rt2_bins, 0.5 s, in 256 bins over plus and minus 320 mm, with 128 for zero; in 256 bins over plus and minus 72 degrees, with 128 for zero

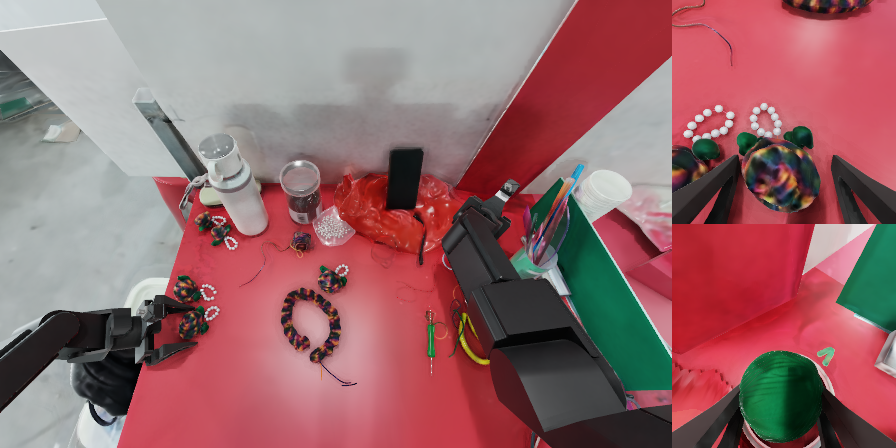R 606 -339 35, 54 -55 -64, -72 -70 -1, 50. L 347 334 16, 23 -71 -67, -95 -31 -1, 71. Base. Camera 223 20 662, 50 1 -87, 1 -100 -1

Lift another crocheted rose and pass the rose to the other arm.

0 127 126 124 127 129 127 137 128 128 127 128 128 128 120 128 128 128
